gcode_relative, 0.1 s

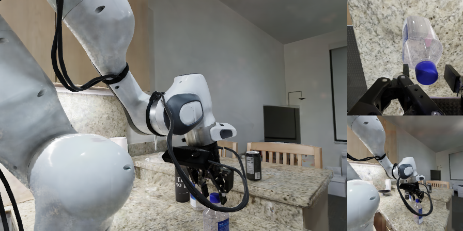R 372 -16 56, 28 0 -96, 1 100 1, 54. Camera -112 -338 274, 72 70 3, 70 -72 -3

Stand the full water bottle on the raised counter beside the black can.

G91 G1 X0.7 Y-0.8 Z1.1 A-0.4 B0.3 C0.0 S14.3
